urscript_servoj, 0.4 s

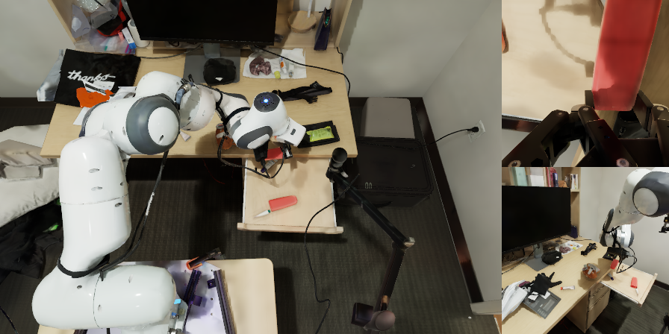R joints 0 54 -36 -106 48 159 14, 518 -428 49, 9 -27 -96, 98 21 3, 43. Camera -67 -272 1080, 45 -2 -89, -4 -100 0
servoj([0.0008, 0.9383, -0.6264, -1.8527, 0.8443, 2.7802, 0.2498])
rq_move(129)

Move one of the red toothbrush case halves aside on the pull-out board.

servoj([0.0465, 1.0612, -0.6998, -1.6559, 0.7592, 2.6457, 0.4287])
rq_move(245)
